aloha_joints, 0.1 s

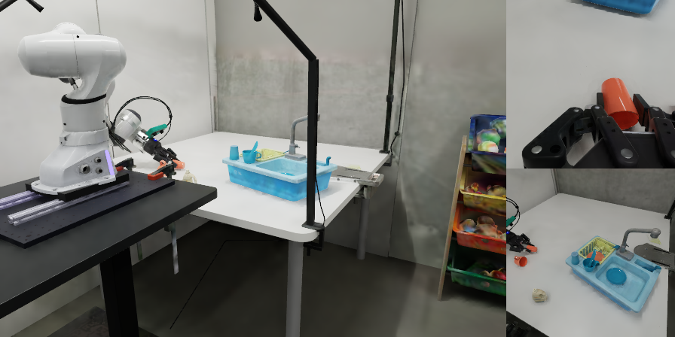R joints 57 78 -27 -75 -25 117 -43, 585 193 28, 21 -82 -53, -97 -25 0, 40. Camera -643 -901 468, 84 47 -28, 49 -87 0
[0.995, 1.360, -0.479, -1.317, -0.433, 2.034, -0.748, 0.46]

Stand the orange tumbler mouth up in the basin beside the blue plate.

[1.013, 1.241, -0.499, -1.449, -0.463, 2.059, -0.768, 0.01]
